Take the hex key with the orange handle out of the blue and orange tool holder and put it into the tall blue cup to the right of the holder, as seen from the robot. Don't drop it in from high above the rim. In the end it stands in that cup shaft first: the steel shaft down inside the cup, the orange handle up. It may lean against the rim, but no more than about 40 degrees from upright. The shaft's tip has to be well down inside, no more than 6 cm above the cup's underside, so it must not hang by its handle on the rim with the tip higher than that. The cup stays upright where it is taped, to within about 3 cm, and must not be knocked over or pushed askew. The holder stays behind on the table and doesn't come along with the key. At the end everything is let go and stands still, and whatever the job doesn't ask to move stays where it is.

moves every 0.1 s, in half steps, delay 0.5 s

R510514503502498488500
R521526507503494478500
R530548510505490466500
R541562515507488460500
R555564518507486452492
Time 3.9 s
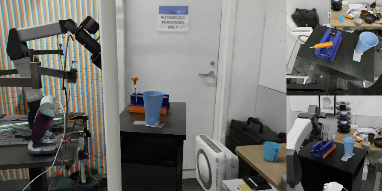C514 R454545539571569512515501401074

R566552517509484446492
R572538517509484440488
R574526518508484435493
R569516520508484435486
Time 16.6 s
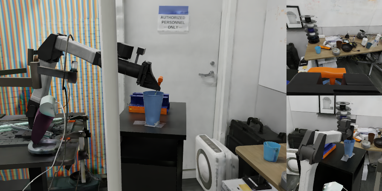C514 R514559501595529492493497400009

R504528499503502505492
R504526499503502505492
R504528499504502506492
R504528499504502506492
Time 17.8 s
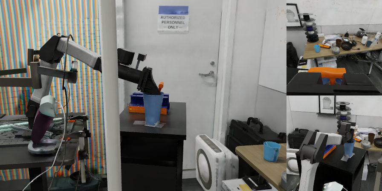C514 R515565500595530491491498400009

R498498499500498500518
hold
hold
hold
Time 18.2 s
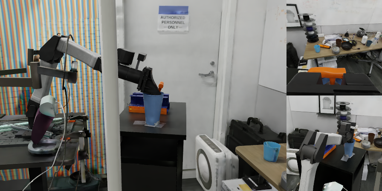C514 R515565500595530491491498400009

hold
R482490505500500500505
R464482507500500500505
R436462511500500500517
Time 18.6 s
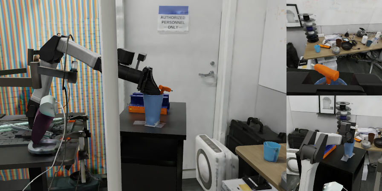C514 R515565500595530491491498400028

R410440511500500500514
R410412511500500500534
R418394507498500499526
R445424501499500502516
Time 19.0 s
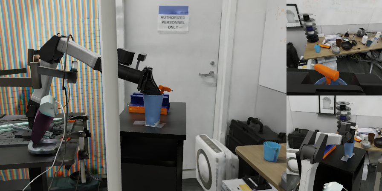C514 R514565501595530491491498400031

R465464497
R483490494500500506500
R487500496500498506500
R491494495
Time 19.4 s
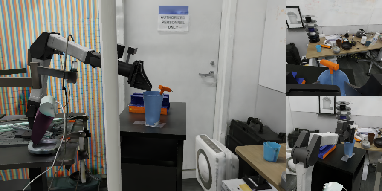C514 R504556503595529491491498400067

R493486496
R497482497
R500480500
R500480500
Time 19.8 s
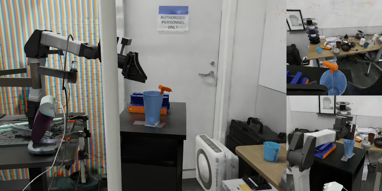C514 R499550504595530491491498400074

R500484500
R498488499
R500492500
hold
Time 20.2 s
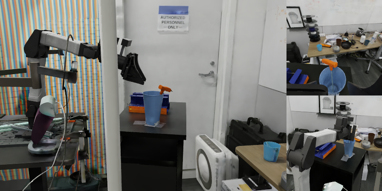C514 R498551503594533492492499400074

hold
hold
hold
hold
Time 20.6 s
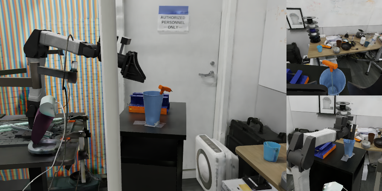C514 R498549503595531492492498400074

hold
hold
hold
hold
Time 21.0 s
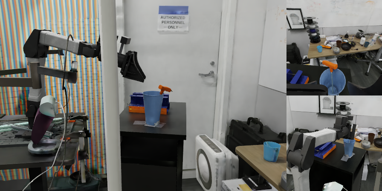C514 R498549503595531492492498400074

hold
hold
hold
hold
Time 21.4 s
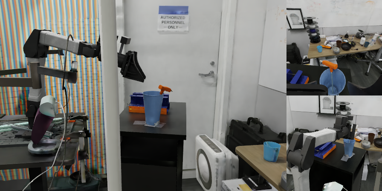C514 R498549503595531492492498400074

done
